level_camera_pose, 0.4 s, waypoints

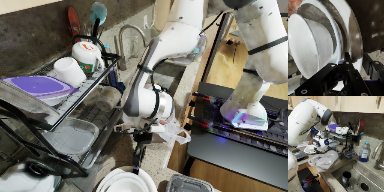R -28 608 211, -18 68 -71, 19 74 65, 26. Camera 797, 0 69 73, 100 0 0
R493652303482568429519574565026

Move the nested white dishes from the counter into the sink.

R490656299480567429519574564019
